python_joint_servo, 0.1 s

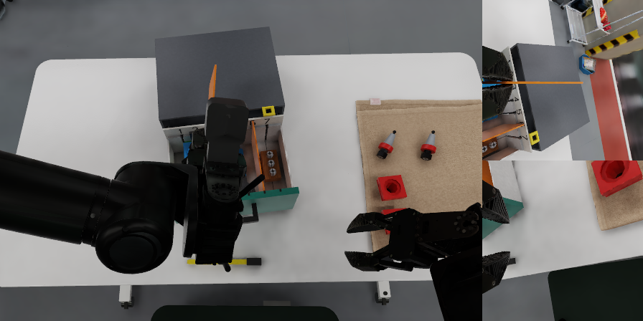R joints 10 -54 3 -143 -176 -57 -69, 310 -199 133, 13 49 -86, -97 24 -1, 37. L joints -105 31 -118 -131 123 -14 89, 472 54 265, 78 11 -62, -1 -98 -19, 3. Camera 174 -3 850, 39 1 -92, 0 -100 -1
right.servo_j([0.178, -0.942, 0.055, -2.503, -3.065, -0.990, -1.209])
right.gripper.move(0.037)
left.servo_j([-1.839, 0.544, -2.054, -2.280, 2.148, -0.236, 1.558])
left.gripper.move(0.003)

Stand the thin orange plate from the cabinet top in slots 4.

right.servo_j([0.185, -0.865, 0.046, -2.491, -2.934, -0.977, -1.320])
right.gripper.move(0.036)
left.servo_j([-1.806, 0.519, -2.029, -2.279, 2.189, -0.326, 1.568])
left.gripper.move(0.000)
